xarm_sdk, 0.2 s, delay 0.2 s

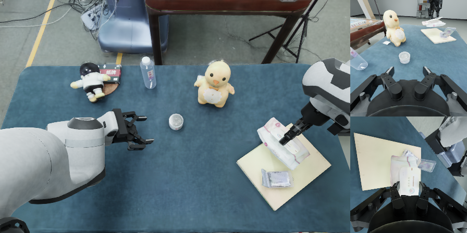R 457 -434 144, -34 31 -89, -45 77 45, 57. L 516 61 100, 26 -77 -58, -95 -32 0, 85. Camera 245 -33 851, 39 -1 -92, -2 -100 0
right.set_servo_cartesian([456.9, -434.4, 143.7, 153.2, -7.0, -146.2])
right.set_gripper_position(567)
left.set_servo_cartesian([516.1, 60.6, 99.9, 179.9, -54.5, -71.4])
left.set_gripper_position(849)

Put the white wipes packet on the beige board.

right.set_servo_cartesian([445.1, -489.7, 149.1, 152.0, -6.2, -146.4])
right.set_gripper_position(165)
left.set_servo_cartesian([547.4, 28.6, 64.6, 179.7, -61.9, -69.8])
